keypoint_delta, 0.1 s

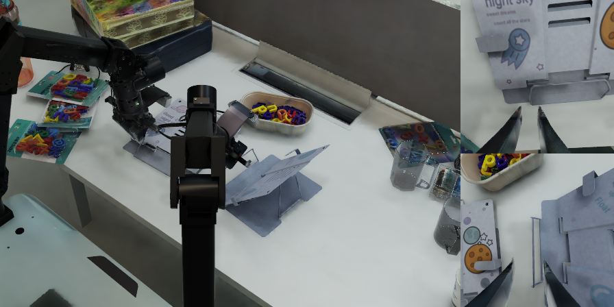R 10 974 1005, 37 81 46, 71 7 -70, 35. L -215 1003 1086, 7 100 6, 74 -1 -67, 20. Camera 1054, 0 70 72, 100 -1 0

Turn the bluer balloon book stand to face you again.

R501506505501508491507502484 L500500500500500499500500500
